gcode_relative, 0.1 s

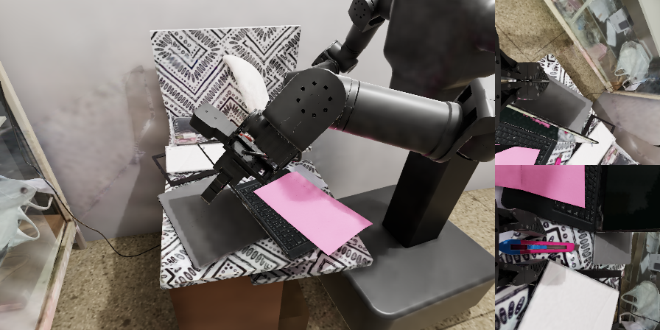R 383 -214 82, 57 18 -80, 30 -95 0, 47. L 642 127 276, 37 -40 -84, -73 -69 0, 0. Camera 715 617 708, -26 -77 -58, -95 32 0

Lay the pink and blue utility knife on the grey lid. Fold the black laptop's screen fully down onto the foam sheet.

T1 G91 G1 X0.4 Y0.4 Z1.9 A0.1 B-0.1 C-0.1 S11.5
T2 G91 G1 X-1.6 Y-1.6 Z-5.2
